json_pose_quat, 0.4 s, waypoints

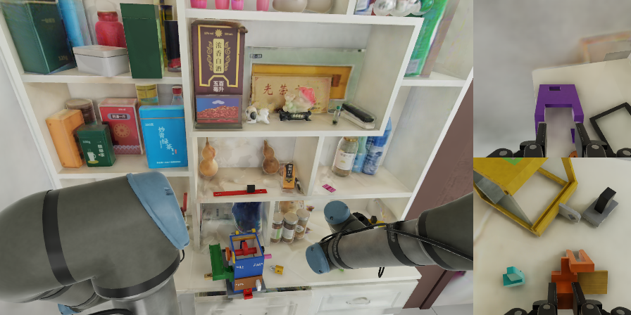R 523 -418 32, 16 -51 -84, -96 -29 0, 17. L 457 493 60, 11 64 -76, 99 -16 0, 30. Camera -95 108 817, 86 -9 -50, -8 -100 3
{"right": {"position": [0.523, -0.418, 0.032], "rotation": [0.165, 0.772, -0.572, 0.225], "gripper": 0.017}, "left": {"position": [0.457, 0.493, 0.060], "rotation": [0.224, -0.714, -0.606, -0.268], "gripper": 0.030}}

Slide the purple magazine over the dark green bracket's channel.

{"right": {"position": [0.523, -0.417, 0.032], "gripper": 0.000}, "left": {"position": [0.457, 0.498, 0.053], "rotation": [0.224, -0.715, -0.606, -0.267], "gripper": 0.068}}
